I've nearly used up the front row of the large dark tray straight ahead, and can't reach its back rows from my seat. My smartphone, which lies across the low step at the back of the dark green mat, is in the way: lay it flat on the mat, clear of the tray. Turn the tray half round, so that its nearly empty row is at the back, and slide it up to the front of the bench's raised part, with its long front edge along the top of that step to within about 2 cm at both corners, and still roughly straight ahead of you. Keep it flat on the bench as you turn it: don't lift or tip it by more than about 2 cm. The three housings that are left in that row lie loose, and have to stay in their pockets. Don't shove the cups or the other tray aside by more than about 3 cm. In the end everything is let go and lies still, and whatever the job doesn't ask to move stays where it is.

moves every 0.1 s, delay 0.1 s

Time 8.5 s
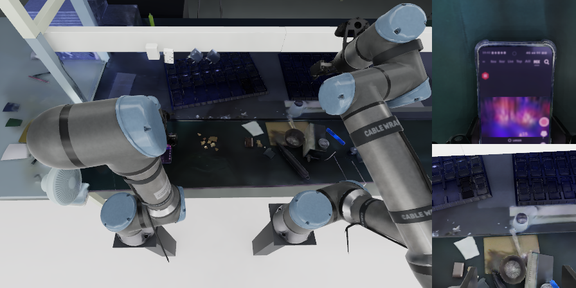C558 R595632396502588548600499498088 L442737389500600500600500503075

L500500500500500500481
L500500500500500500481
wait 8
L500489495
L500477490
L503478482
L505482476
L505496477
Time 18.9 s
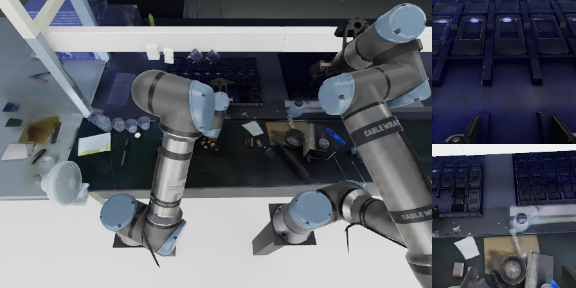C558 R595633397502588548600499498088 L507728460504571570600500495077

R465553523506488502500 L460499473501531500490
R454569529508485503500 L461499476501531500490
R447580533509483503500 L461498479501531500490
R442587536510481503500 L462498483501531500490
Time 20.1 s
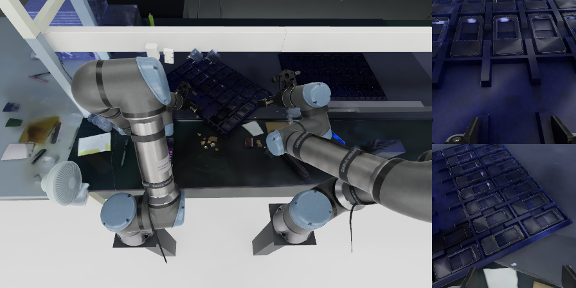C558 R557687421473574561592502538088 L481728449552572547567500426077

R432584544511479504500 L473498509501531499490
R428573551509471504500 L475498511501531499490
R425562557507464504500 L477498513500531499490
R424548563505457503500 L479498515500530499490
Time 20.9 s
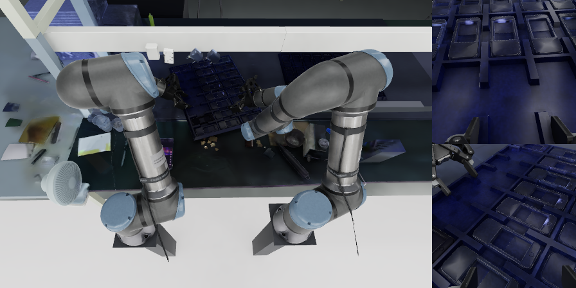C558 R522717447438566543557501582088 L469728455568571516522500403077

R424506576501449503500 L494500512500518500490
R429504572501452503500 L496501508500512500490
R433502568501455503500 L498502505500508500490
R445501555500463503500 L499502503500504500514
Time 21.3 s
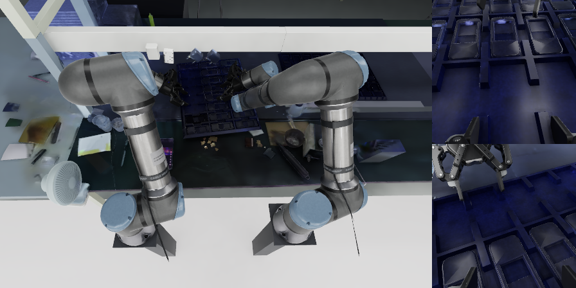C558 R503720465425565514518500598088 L468727458570571505507500400076

R456501544500471502500 L500501501500502500512
R471501529500480502500 L500501501500501500512
R482501517500488501500 L500501500500501500512
R490501509500494501500 L500501500500500500509
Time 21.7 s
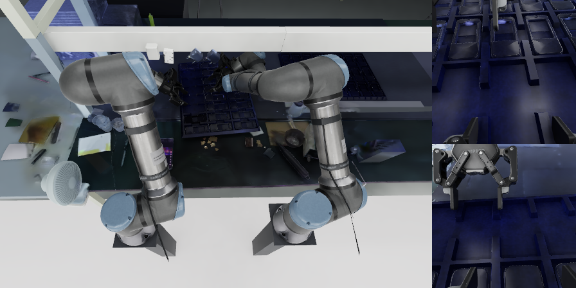C558 R492720477423563494492500600088 L467728459570571503504501400083

R495501504500497500500
R498501502
hold
hold
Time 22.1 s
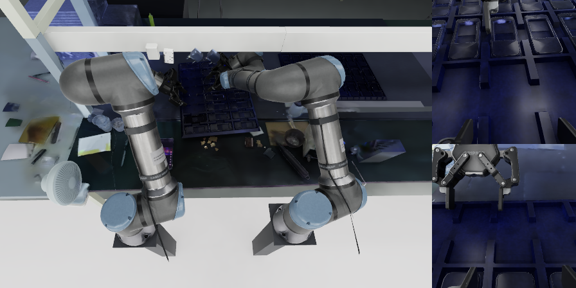C558 R490720479423563491488500599088 L467728459570571503504501400088

hold
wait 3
R489503497500501498500 L495489500500500498500
R477506494500502497500 L490478499500500495500
R470509493500502495500 L486473490500491495500
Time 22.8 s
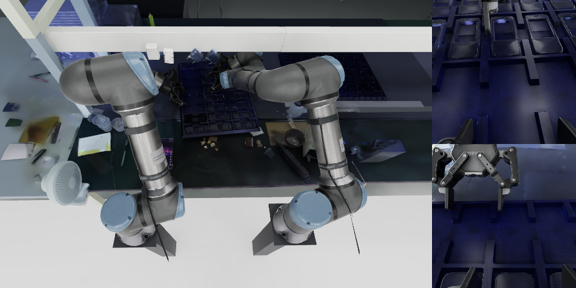C558 R490720479423563490488500599088 L467728458571571503504500400088

R467512493501502495500 L484470482501481495500
R471514494501501496500 L485475469500469497500
R477516496 L486481459500459499500
R482517497 L487484453500452500500
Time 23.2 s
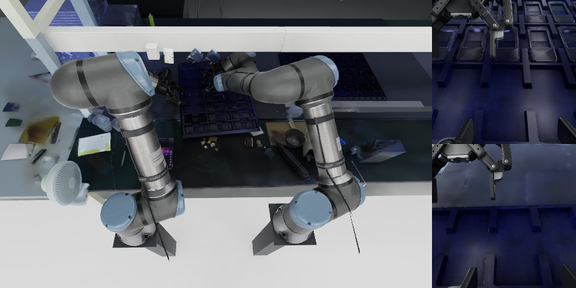C558 R482723477426566492489500599088 L464721455572568513517500402088

R486518498 L488485450500448500500
R490514499 L483477442497448504500
R494509500 L479469435493448506500
R497505500 L472459429489449509500
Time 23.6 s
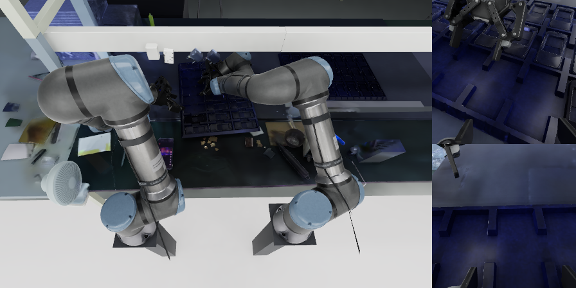C558 R479727476426567492489500599088 L461718443560570539555499417088

R498502500 L467451425485449511500
R499501500500500500468 L466450427484452511500
R499500500500500500468 L467450430484455511500
R500500501500500500468 L472459441486463510500
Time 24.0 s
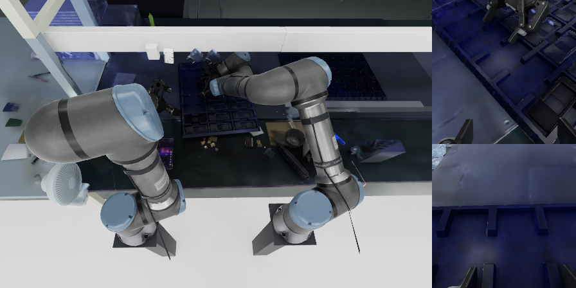C558 R478728476426567492489500599088 L454707426535579551584497446088

L477467452489471508500
R500500501500500500476 L485478467493480506500
R500500500500500500478 L491486480496488503500
R501497500500500500478 L495493489498494502500
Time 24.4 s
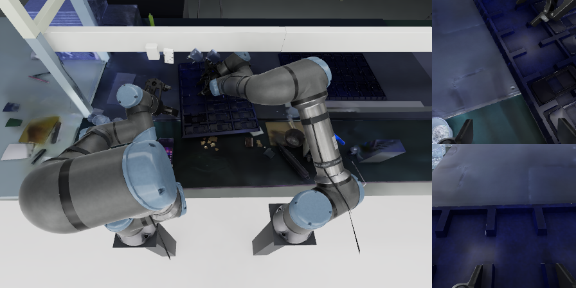C558 R478728476426567492489500599077 L448698414515586549596500471088

R501495500500500500478 L497496494499497501500
R501495500 L499498497
R500495500
R500495500
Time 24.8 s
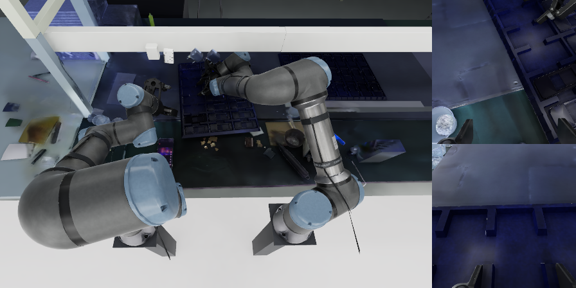C558 R478728476426567492489500599077 L447697412513586549597500474088

R500495500
R500495500
R500495500
R500496500
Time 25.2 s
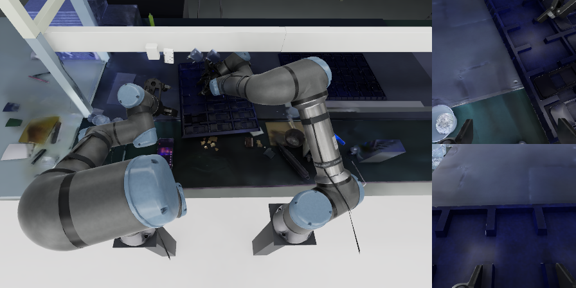C558 R478727476426567492489500599077 L447697412512586549597501475088

R500497500
hold
hold
hold
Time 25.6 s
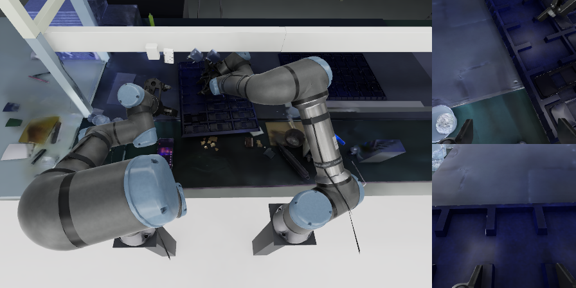C558 R478726476426567492489500599077 L447697412512586549597501475088

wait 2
R502501504500504500490
R503501508499509500490
R506501516500516500490
R509501522500521500490
R512501526500526500490
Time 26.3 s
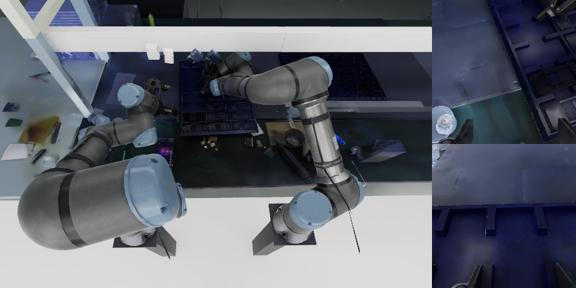C558 R479726478426567496496500600077 L447697412512586549597501474088

R514500529500529500490
R516499529500530500490
R518499530500531500490
R519499529500532500490
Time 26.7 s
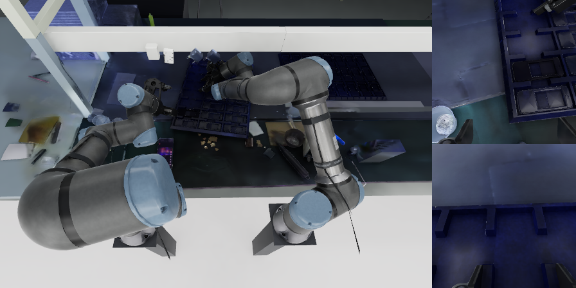C558 R482727484427567513518501598077 L447697412512586549597501475088

R521499528500532500490
R523499526500532500490
R524498525501532501490
R525498524501532501490
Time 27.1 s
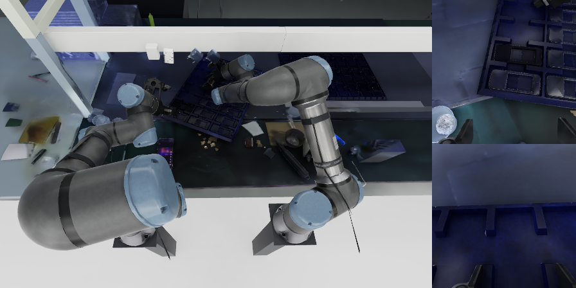C558 R487727491433568531543501590077 L447697412512586549597501475088

R526498523501532501490
R527499521501532500490
R528499519500532500490
R530499517500532500490
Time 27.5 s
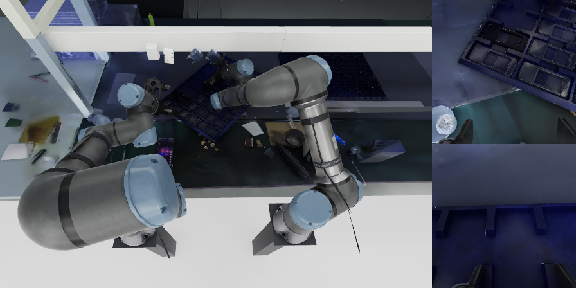C558 R493727497444567548566500575077 L447697412512586549597501475088

R530498516500532500490
R531498514501532500490
R531498512501532500490
R532498510501532500490
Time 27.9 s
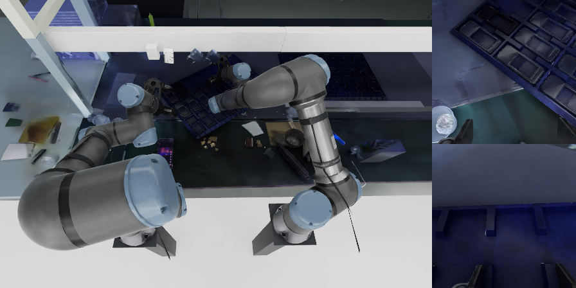C558 R500727501459568561583500555077 L447697412512586549597501475088

R532499508501532500490
R532499506501532500490
R532499504501532500490
R530499502500531500490
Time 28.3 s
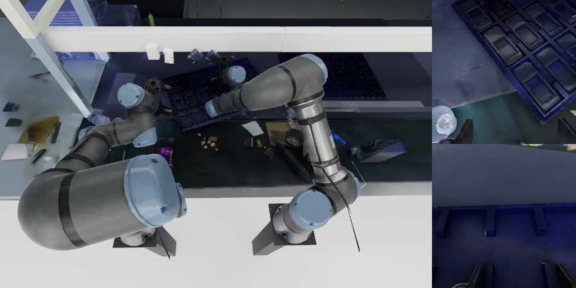C558 R508727503477567570595500532077 L447697412512586549597501475088

R529499500500529500490
R524499499500524500490
R519499499500519500490
R513499499501513500490
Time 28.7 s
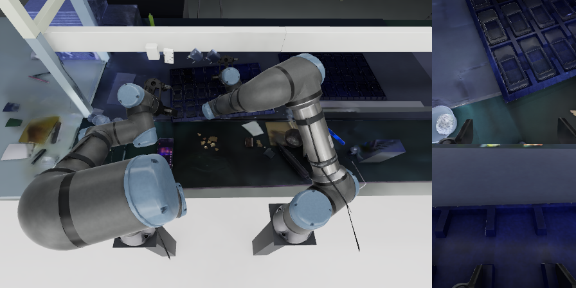C558 R515727503494568573600500508077 L447697412512586549597501475088

R507499499501508500490
R504499500501504500490
hold
hold
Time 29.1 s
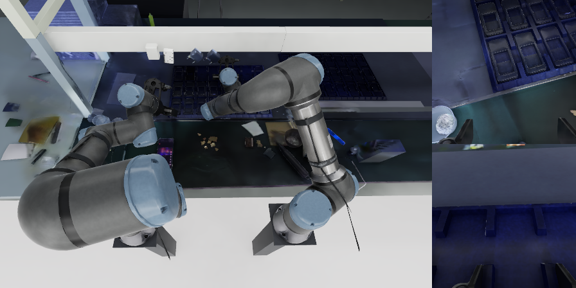C558 R517726503500567574600500500077 L447697412512586549597501475088

hold
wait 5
R500501499
R500501499499500500514
R500501499499500500511
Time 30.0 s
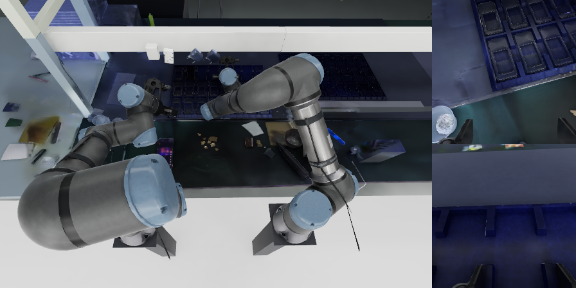C558 R517726503501567574600500499077 L447697412512586549597501475088

R500501500499500500511
R500500500500500500511
R500490491502500500511
R500481481504500500500
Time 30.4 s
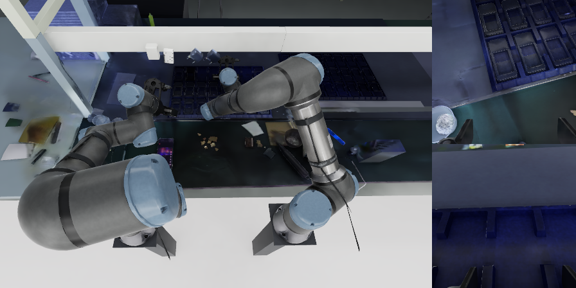C558 R517726503501567574600500499088 L447697412512586549597501475088

R505476461504500500500
R511474443504500500500
R521478424
R529483410500500500500
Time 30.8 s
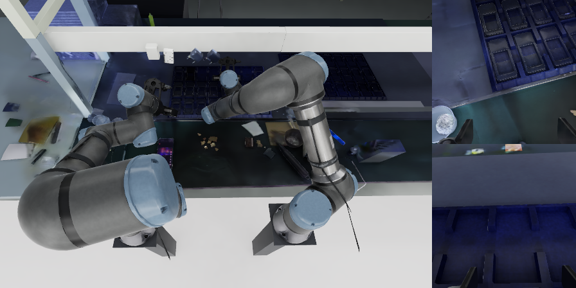C558 R518722495500565576600500499088 L447697412512586549597501475088

R537485401498499500500
R542486397497499500500
R546482396493499500500
R549478397490499500500
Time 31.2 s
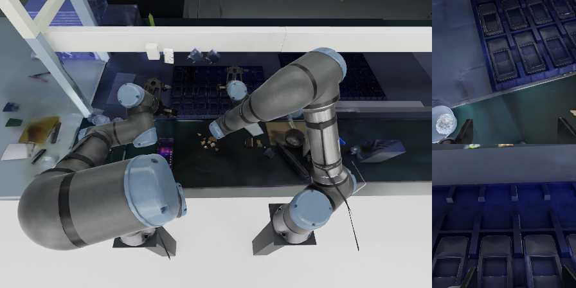C558 R526717472500566575600500500088 L447697412512586549597501475088

R552471400487500500500
R555466402484500500500
R557462404483500500500
R558459405482500500500
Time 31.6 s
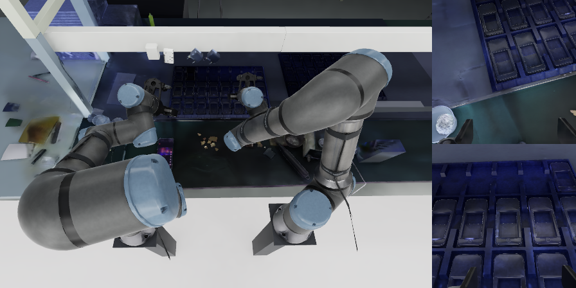C558 R538710449500573568600500500088 L447697412512586549597501475088

R556459410482500500500
R554460415483500500500
R545467430486500500500
R537474443488500500500
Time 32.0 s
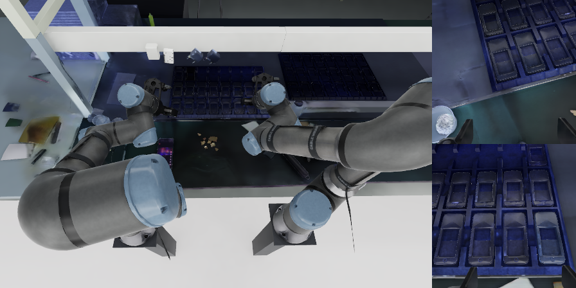C558 R551700427499582557600500500088 L447697412512586549597501475088

R525483462492500500500
R515491477495500500500
R508496487
R504498494
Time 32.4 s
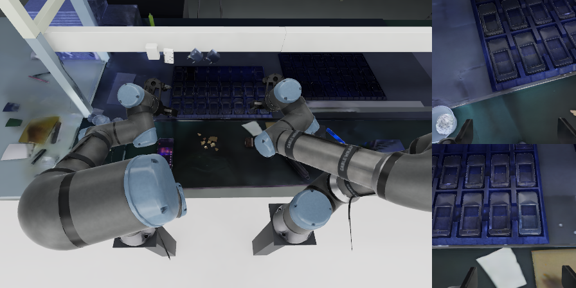C558 R558695417499586550600501500088 L447697412512586549597501475088

R502500497
hold
hold
hold
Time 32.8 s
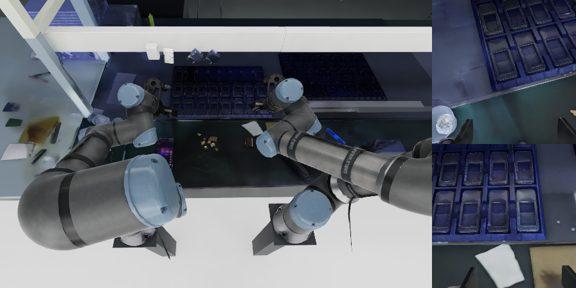C558 R559694415499587550600501500088 L447697412512586549597501475088

hold
hold
hold
hold
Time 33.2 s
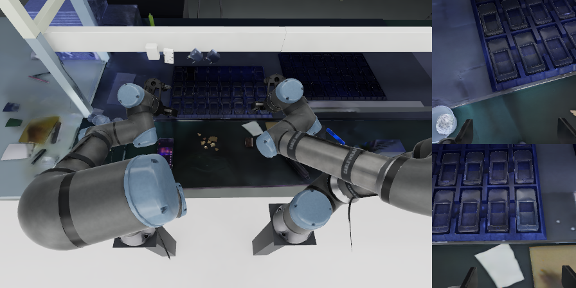C558 R559695415499587550600501500088 L447697412512586549597501475088

hold
hold
hold
hold
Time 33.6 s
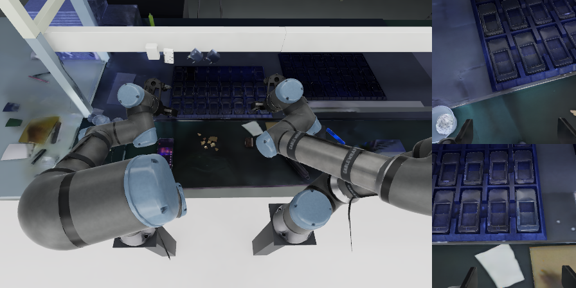C558 R559695415499587550600501500088 L447697412512586549597501475088

hold
hold
hold
hold
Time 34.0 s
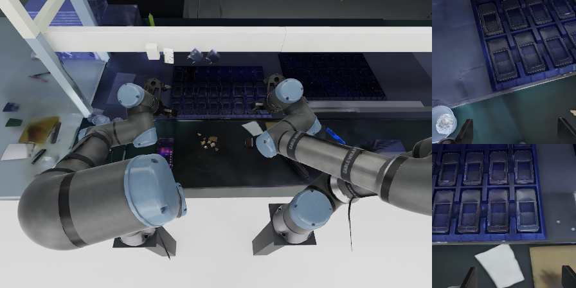C558 R559695415499587550600500500088 L447697412512586549597501475088

done
